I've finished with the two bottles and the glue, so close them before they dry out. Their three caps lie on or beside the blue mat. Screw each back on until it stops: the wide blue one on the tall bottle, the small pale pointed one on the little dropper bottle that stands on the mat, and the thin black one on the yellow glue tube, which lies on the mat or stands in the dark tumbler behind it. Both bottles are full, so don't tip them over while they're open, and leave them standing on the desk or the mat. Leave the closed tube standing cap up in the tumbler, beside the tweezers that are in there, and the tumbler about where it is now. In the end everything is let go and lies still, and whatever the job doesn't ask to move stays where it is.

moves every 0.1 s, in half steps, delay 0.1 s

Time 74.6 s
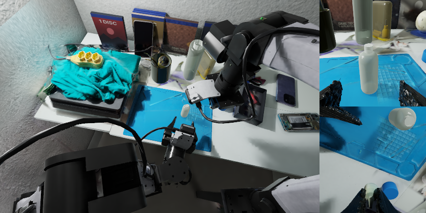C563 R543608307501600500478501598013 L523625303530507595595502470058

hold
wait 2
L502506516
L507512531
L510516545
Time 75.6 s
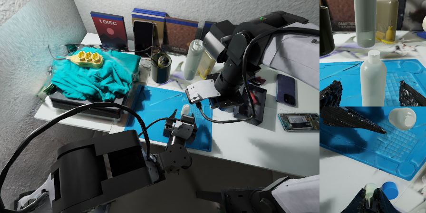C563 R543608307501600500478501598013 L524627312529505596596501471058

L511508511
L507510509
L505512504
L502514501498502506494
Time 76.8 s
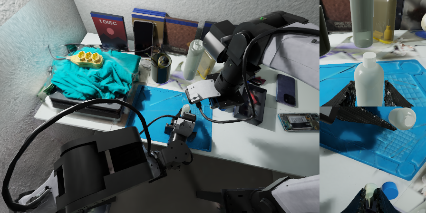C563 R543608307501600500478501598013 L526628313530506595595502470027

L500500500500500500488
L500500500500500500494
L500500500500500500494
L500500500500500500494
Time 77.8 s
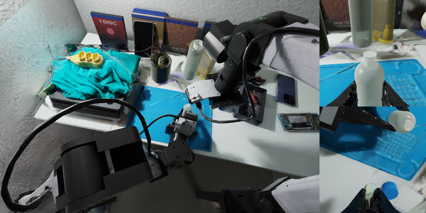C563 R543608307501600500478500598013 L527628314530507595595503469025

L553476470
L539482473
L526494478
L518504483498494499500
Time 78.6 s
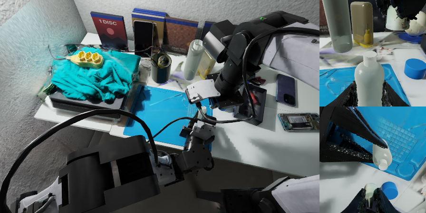C563 R543608307501600500478500598013 L539625310532507594594503467025

L497502490500494496500
L497506492500494496500
L497512490500496496500
L497510490500496494500
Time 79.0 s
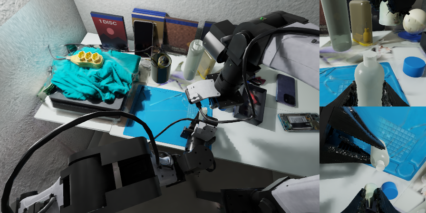C563 R543608307501600500478500598013 L540626309532508595595505468025

L497510490500496494500
L499506491501496492500
L499502491502496490500
L499502491501496492500
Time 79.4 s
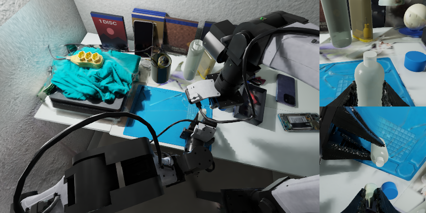C563 R543608307501600500478500598013 L540628309532508595595505468025

L497502490501496492500
L497502490500496494500
L497502490500496494500
L497502490500496494500
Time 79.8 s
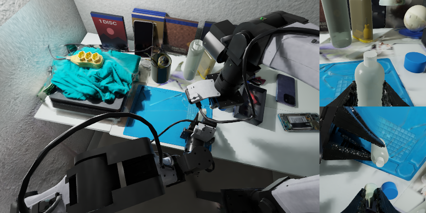C563 R543608307501600500478500598013 L540628309531507595595504468025

L497502490500498494500
L499502493
L500500496
hold
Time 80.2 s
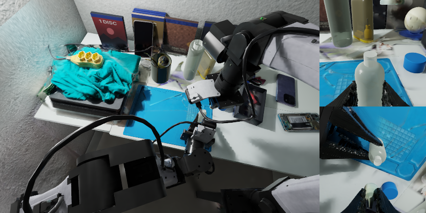C563 R543608307501600500478500598013 L540628308530506595595502470025

hold
hold
R497508501
R495514502
R492520503
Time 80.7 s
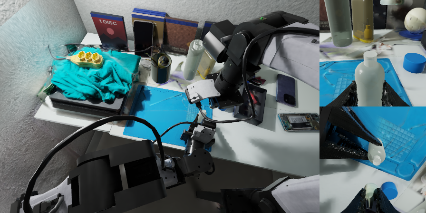C563 R543608308501600500478500598013 L540628308530506595595502470025

R491526501
R492530499
R495534496
R499528493
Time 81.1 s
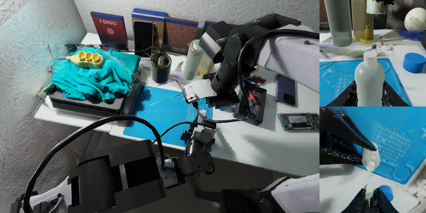C563 R541610309500600502477498597013 L540628308530506595595502470025

R499528493
R498528495
R499528493496504498490
R499528493494504498490
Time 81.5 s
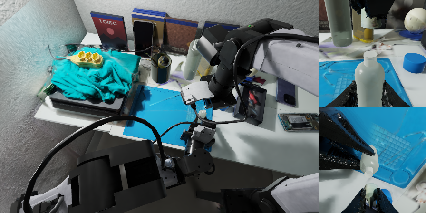C563 R540612309500600502476498597013 L540628308530506595595502470025

R499528493494504498490
R499526493494504498490
R501524492496504498490
R504518491496504498490
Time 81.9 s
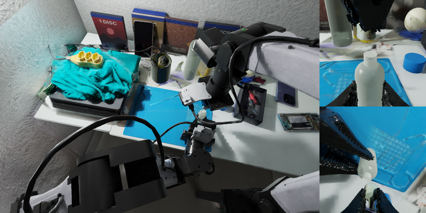C563 R539614310500600502476498597013 L540628308530506595595502470025

R504516491496504498490
R504512491496504498490
R504512491494504498490
R504510491496504498490
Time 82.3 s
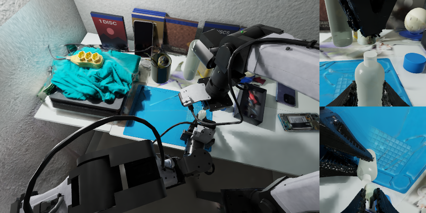C563 R539615309501600501477499597013 L539628308530506595595501470025

R502508494
R502506494
hold
hold
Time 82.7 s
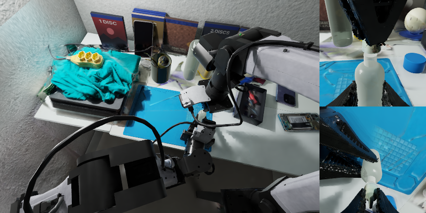C563 R540616309501600500478500598013 L539628308530506595595501470025

hold
R498500499
R496502498
R496506498
R498508499
R500516500
R499522502
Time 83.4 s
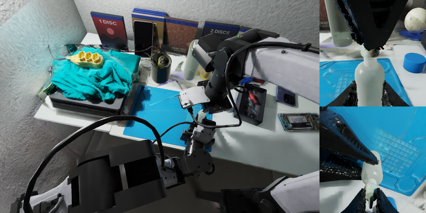C563 R539617308501600500478500598013 L539628308530506595595501470025

R499526502
R499528502
R502526496496500498490
R506526491493500497490
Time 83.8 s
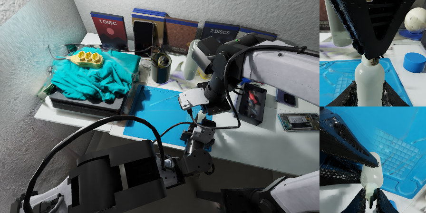C563 R539619308501600500478500598013 L539628308530506595595501470025

R506522491493500497490
R506520491493500497490
R506520491493500497490
R503516493493500497490
R502514494493500497490
R502510494493500497490
R500500500500500500490
hold
R500498500
R500496500
R501494498
R501492498
R501492498
R501490498
R501490498
R501490498
R501490498
R501490498
R501490498
R501490498
R501490498
R501490498
R501490498
R502494494496508498490
R506498491493514497490
R506502490491518496490
R506502490491542496490
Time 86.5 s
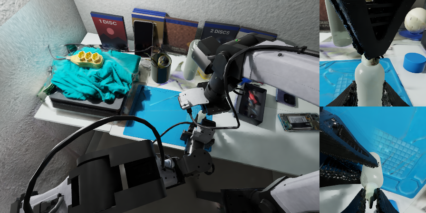C563 R539619308501600500481500598013 L539628308530506595595501470026

R506502490491562496490
R506502490493580497490
R506502490493588497490
R506502490493594497490
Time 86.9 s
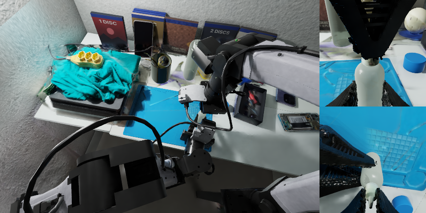C563 R539619308501600500514500599013 L539628308530506595595501470026

R506504490493596497490
R506504490493596497490
R505504489493598497490
R505506489493598497490
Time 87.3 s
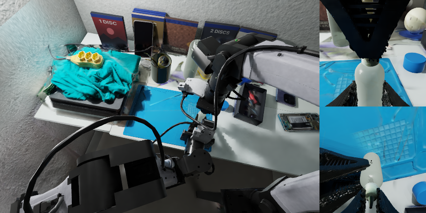C563 R539619308501600500551499586013 L539628308530506595595501469026

R506506490493598497490
R506508490493598497490
R506508490493598497490
R505508489493598497490
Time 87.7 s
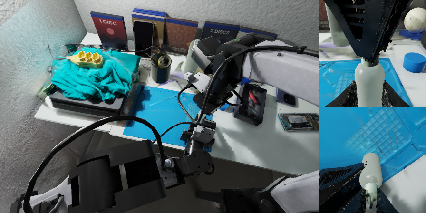C563 R539619308501600500587499549013 L539628308530506595595502469026

R505508489493598497490
R506508490493598497490
R506508490493598497490
R506508490493596497490
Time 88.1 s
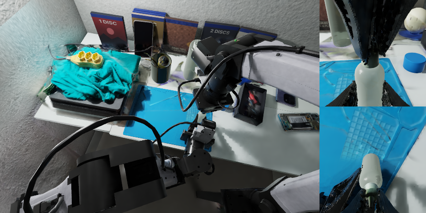C563 R539619308501600500600499505013 L539628308530506595595502469026

R506508490494596498490
R506510490494598498490
R505510489494598498490
R505510489494598498490
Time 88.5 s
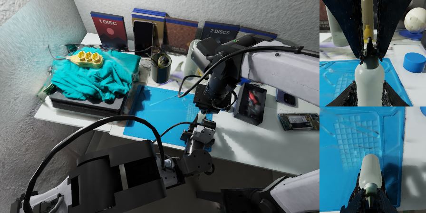C563 R539619308501600500592499461013 L539628308530506595595502470026

R506510490494598498490
R506510490494598498490
R506508490494598498490
R506506490495598496490
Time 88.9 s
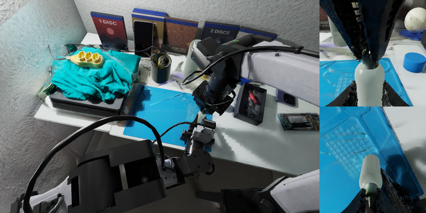C563 R539619308501600500570499428013 L539628308530506595595501470026

R506504490495600496490
R506504490495600496490
R507502488493600497490
R500500500500500500490
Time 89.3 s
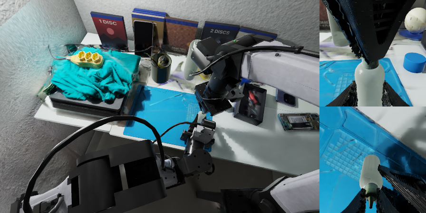C563 R539619308501600500529500404013 L539628308530506595595501470026

R500500500500500500490
R500500500500494500490
hold
hold
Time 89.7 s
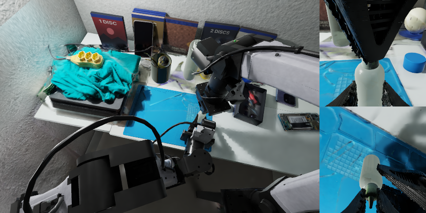C563 R539619308501600500528499404013 L539628308530506595595501470026

R503504497498504499490
R505510493494512498490
R506512490493518497490
R506512490493532497490
R500500500500500500490
R500500500500500500490
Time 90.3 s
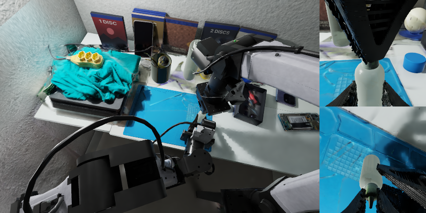C563 R539619308501600500524500403013 L539628308530506595595501470026

hold
hold
R500500500500500500521 L500496500
R500500500500500500521 L502490501502500496500
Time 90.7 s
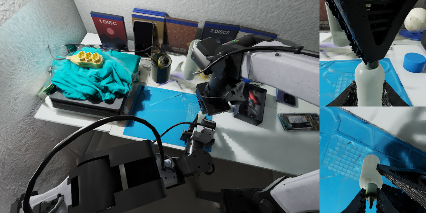C563 R539619308501600500525500403015 L539628308530506595595501470026

R500500500500500500516 L502486501
L502484501501500492500
R503484499 L503484499501500492500
R503466499 L503484499501500492500
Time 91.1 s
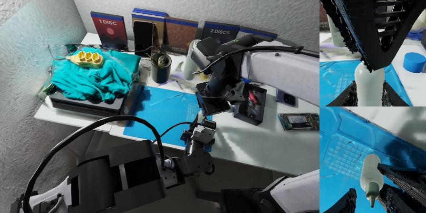C563 R539619309501600500525500403033 L539628308530506595595502469026

R501448498498500499505 L502484501501500492500
R501432498498500499505 L502484501501500492500
R505446493 L503484499501500492529
R510466487 L503484499501500492529
R511480483495500496500 L502484501501500492517
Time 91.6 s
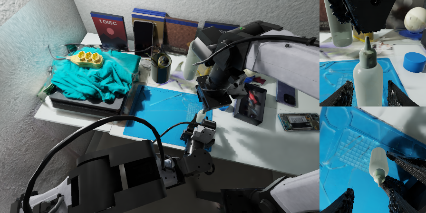C563 R538613310500600501525501403037 L539628308530506595595502469053

R510480487 L502484501501500492500
R506480490 L502484501501500492500
R506480490 L502486501501500492500
R503472508503486497500 L500474494501500492500
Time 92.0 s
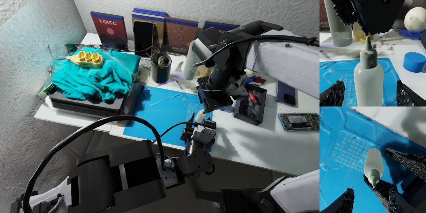C563 R539613309501600499525499403037 L539628308530506595595502469053

R500466526510470497500 L498462488501500492500
R499464539512456496500 L495454476501500492500
R504470543514448493500 L489456463
R510476545513446488505 L480470449
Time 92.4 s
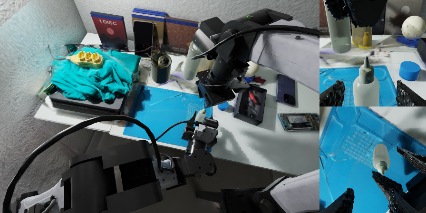C563 R537607312498600504535504406037 L540622307532504595595499468053

R513480548515444484505 L474482442
R512482550514442482500 L449490471497508503511
R512482555516442483500 L429492504496518505511
R514482555515444484500 L417490533495530502516
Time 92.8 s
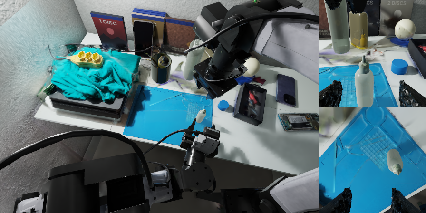C563 R535601318498599512560510421042 L534619298536506593593503463063

R516482556515448484500 L425484552496536498511
R517488548512458486500 L451486541498534495506
R515488547512460486505 L461486527498540495510
R513488548512458486505 L461488523497546497510
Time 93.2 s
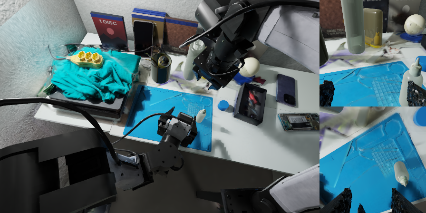C563 R536598323498599517575513435043 L522618307545510589589502455076

R513490546512464486500 L466488514498542499506
R514488551514460486500 L459484527501542498511
R512486555516458487500 L458486524500548500510
R512488550513464488500 L469492511499544502505
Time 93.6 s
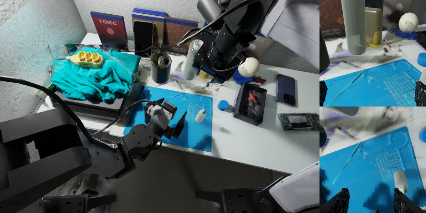C563 R536595327497598521585514450046 L513617313559513580580500441091

R510486556516462487500 L485502500502532501500
R508484559516456487500 L509518482502524501500
R508482566518450488505 L514526476501518503500
R509480568521448487505 L505526483501510503500
